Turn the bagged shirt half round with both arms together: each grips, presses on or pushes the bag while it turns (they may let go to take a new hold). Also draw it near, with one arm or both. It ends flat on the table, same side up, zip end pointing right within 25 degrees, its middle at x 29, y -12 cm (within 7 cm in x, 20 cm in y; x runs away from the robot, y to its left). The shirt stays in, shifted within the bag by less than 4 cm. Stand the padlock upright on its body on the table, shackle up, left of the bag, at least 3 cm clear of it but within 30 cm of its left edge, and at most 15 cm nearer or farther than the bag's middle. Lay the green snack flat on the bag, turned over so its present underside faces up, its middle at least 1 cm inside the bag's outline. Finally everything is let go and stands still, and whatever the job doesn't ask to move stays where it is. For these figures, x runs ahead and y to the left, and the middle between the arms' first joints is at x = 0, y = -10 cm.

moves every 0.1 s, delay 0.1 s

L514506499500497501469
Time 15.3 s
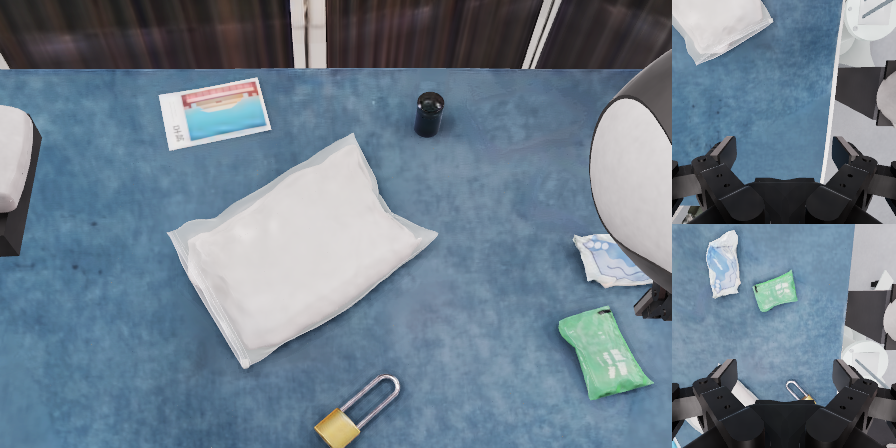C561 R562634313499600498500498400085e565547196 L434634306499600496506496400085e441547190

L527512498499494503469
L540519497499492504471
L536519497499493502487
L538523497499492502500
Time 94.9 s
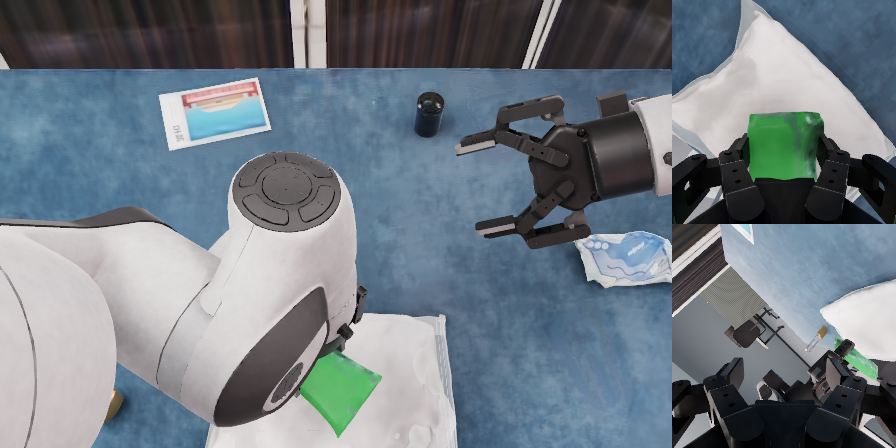C561 R533651341406535494529567432074e588547257 L496684307502600498569500572056e448541240

R500499502 L499517504503500502500
R500499502 L500514504
R500499502 L501513504
R500499502 L501513504
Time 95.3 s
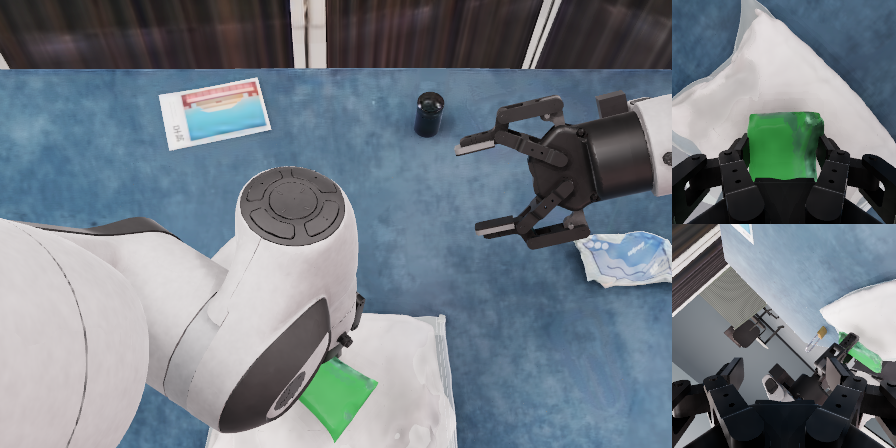C561 R533651341406535494529567432074e588547257 L496688307501600498569501572056e450542242

R500499502 L501514503
R500499502 L501514503
R500499502 L501512503
R500499502 L501509503
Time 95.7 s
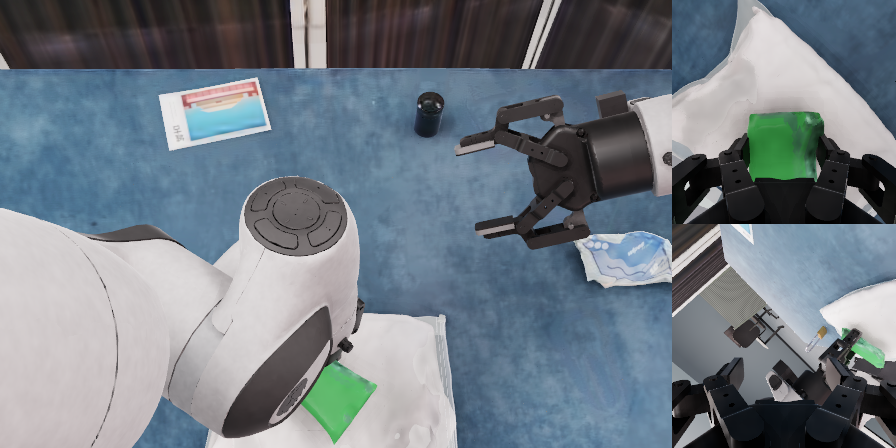C561 R533651341406535494529567432074e588547257 L496691307500600498569501572056e453542244

R500499502 L501506503
R500499502 L502504503
L502503503
L502503502
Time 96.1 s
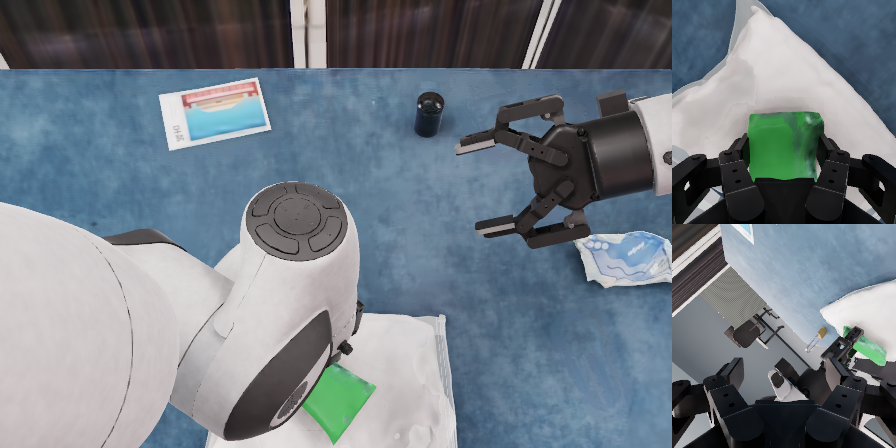C561 R533651341406535495529567432074e588547257 L496692307500600499569500572056e454543245

L501503501
hold
hold
hold
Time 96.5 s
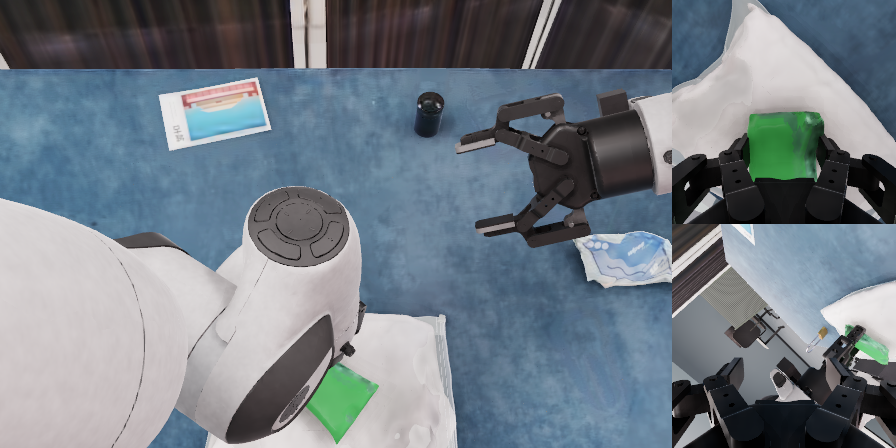C561 R533651342406535495529567432074e588547257 L496693308500600500569500573056e454543246

hold
L499498501
hold
hold
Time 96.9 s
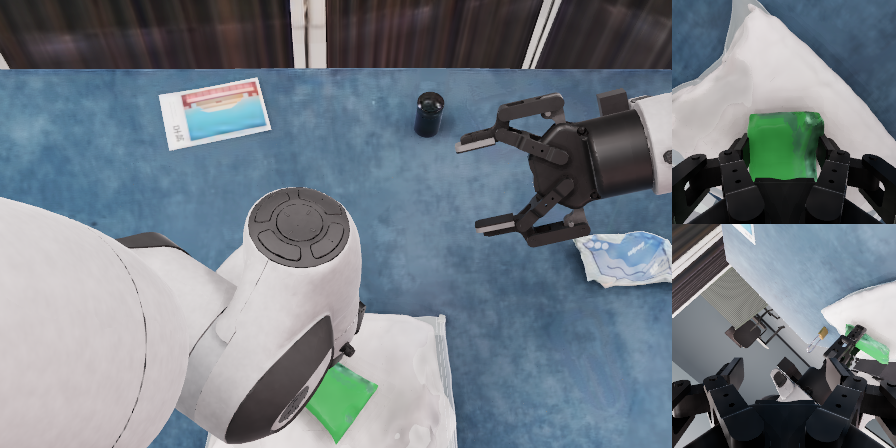C561 R533651342406535495529567432074e588547257 L496693308500600500569500573056e454543246

hold
hold
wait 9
L500499500500500500520
L500499500499500500520
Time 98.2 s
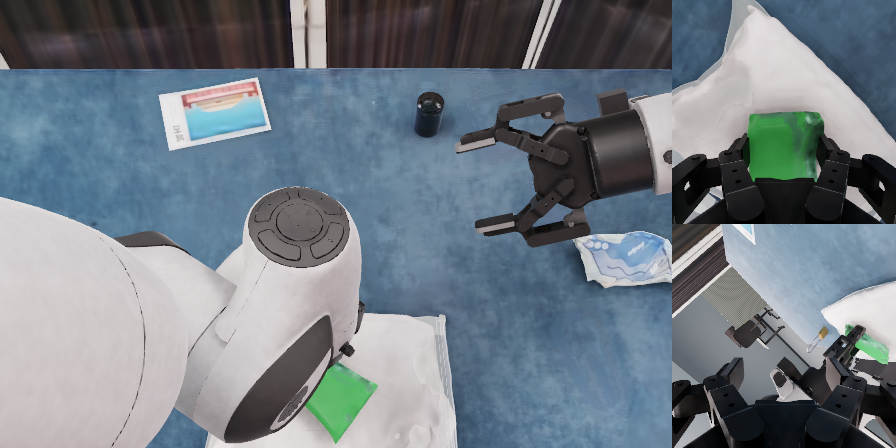C561 R533651342406535495529567432074e588547257 L496692308500600500569500572058e454543246

L500499500499500500519
L500500499499500500505
hold
hold
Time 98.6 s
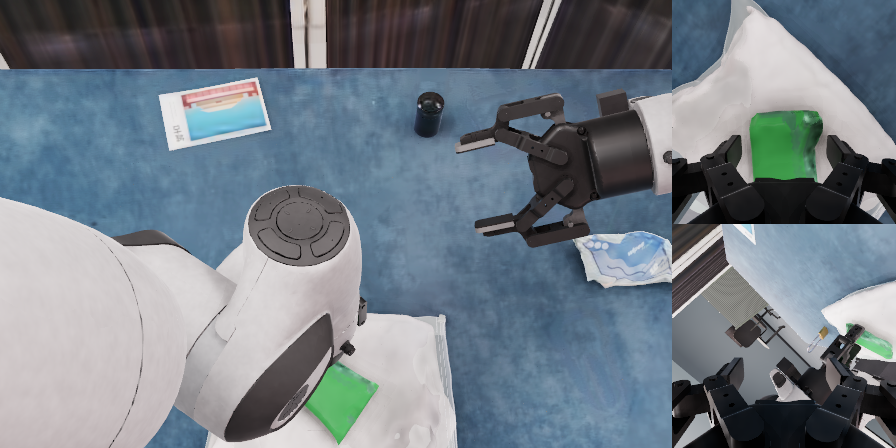C561 R533651342406534495528568432074e588548257 L496692308500600500569500572076e454543246

hold
hold
hold
hold
